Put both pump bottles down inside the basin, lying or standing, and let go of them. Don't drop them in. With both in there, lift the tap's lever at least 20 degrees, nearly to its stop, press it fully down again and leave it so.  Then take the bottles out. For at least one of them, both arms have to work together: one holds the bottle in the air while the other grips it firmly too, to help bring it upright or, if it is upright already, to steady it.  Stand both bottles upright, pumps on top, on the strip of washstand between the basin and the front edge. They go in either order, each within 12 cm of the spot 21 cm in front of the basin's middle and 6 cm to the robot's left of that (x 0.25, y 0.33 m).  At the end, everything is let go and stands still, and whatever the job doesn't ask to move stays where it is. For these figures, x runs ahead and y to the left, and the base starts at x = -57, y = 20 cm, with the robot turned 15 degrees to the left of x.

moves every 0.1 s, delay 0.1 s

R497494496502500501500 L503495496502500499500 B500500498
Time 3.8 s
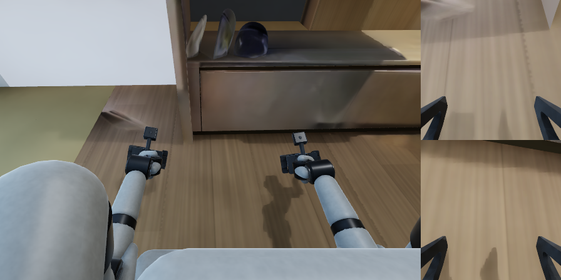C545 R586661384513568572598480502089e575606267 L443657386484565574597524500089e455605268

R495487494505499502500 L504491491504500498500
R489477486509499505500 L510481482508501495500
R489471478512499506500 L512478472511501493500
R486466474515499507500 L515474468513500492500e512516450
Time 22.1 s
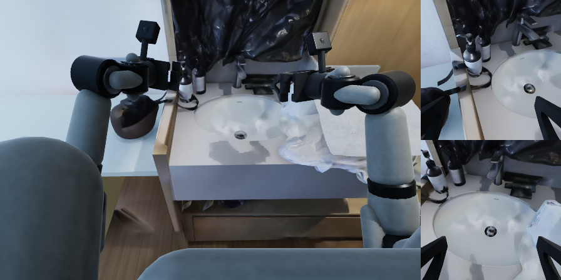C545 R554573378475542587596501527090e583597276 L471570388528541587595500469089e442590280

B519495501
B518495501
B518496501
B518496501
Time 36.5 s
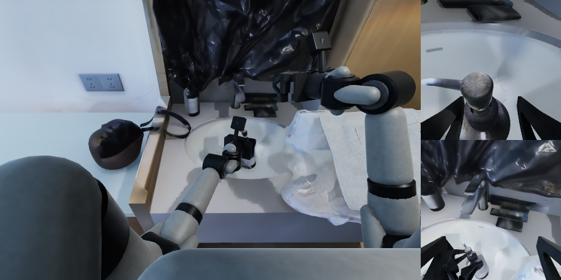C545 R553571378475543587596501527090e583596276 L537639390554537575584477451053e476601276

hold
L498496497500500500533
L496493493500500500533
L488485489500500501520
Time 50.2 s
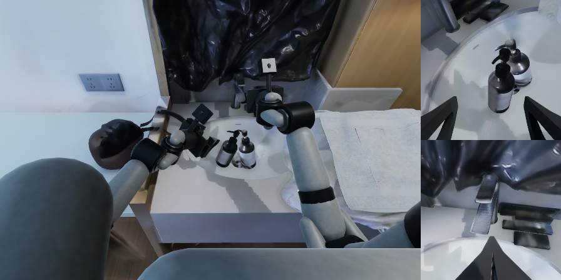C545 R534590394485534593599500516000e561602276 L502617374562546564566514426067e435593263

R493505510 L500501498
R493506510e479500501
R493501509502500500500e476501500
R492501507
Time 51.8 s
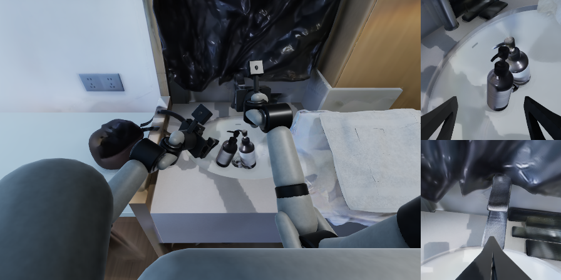C545 R528594402485533593599500516000e549601278 L501617374562547563565513425067e435593263

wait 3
R500500504
R500502508
R500504514
R500502520
R499500522e491489515
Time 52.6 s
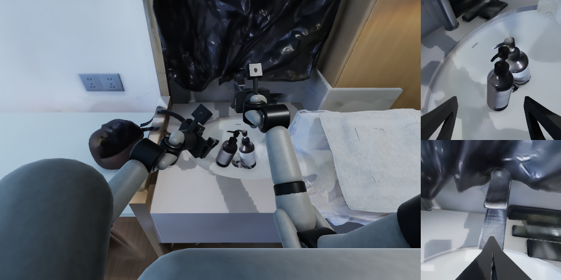C545 R528598405485534593599501515000e548600280 L501617374562547563565513425067e435593263

R498499521e490488515
R497496518
R498495515
R500492514
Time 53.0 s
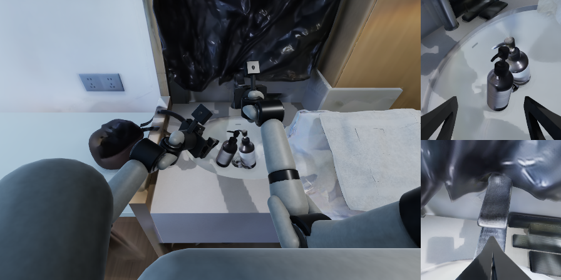C545 R528599413485534593599501515000e546596285 L501617374562547563565513425067e435593263

R499491513
R498486511
R499482509
R499479507
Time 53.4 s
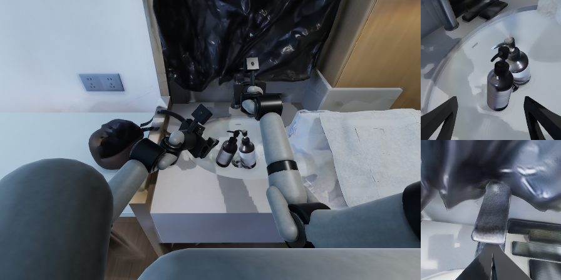C545 R528598417485534593599501515000e545593289 L501617374562547563565513425067e435593263

R499479505
R499480504
R499481503
R499480503
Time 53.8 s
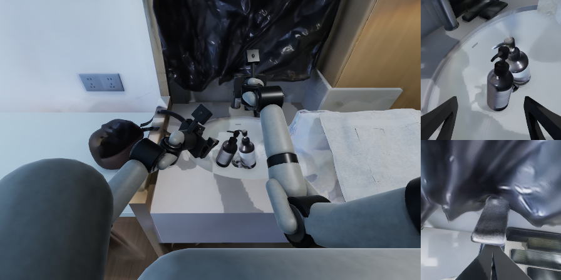C545 R528593419485534593599501515000e545591291 L501617374562547563565513425067e435593263

R499480503
R500484500
R500487497
R500489489
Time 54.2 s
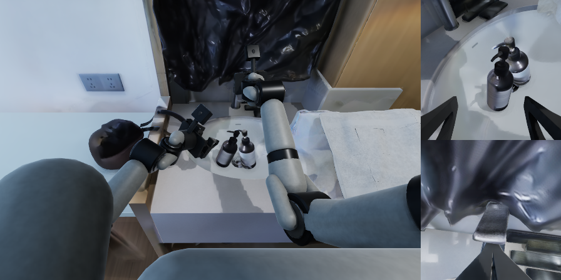C545 R528591419485535592599501516000e545590292 L501617374562547563565513425067e435593263

R501492484
R500495485
R501495485
R502493483
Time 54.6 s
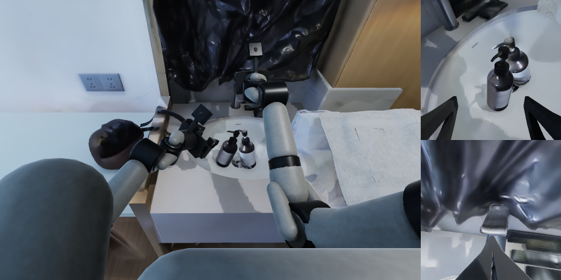C545 R528587414484532593599501516000e545593289 L501617374562547563565513425067e435593263

R502490488
R502488494
R502492497
R501495498
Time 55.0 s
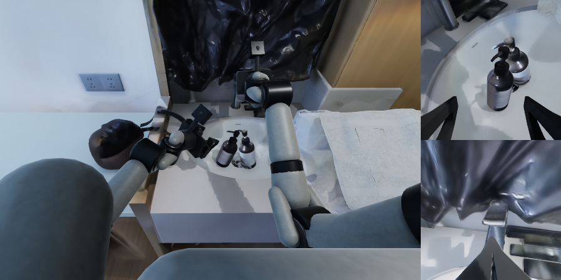C545 R528585410485533593599502516000e545594287 L501617374562547563565513425067e435593263

R501497499
R501497499
R501497499
R500497499
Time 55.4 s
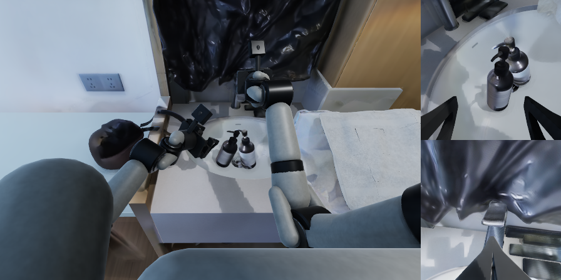C545 R529584410485533593599501515000e545594287 L501617374562547563565513425067e435593263

hold
hold
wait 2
R501494503
R501488505
